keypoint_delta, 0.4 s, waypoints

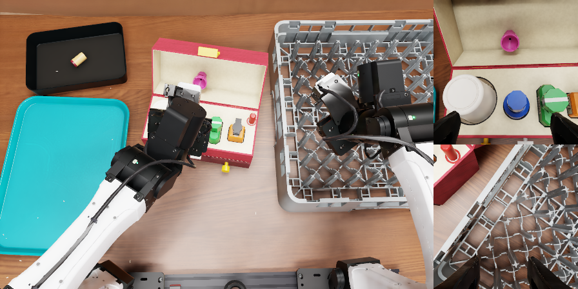R 229 678 279, -18 91 38, 81 -8 58, 32. L -63 685 297, 8 69 71, 98 6 -17, 65. Camera 907, 1 94 33, 100 -1 0

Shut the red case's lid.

R545523413529476575558485512 L536463595511489506501498504
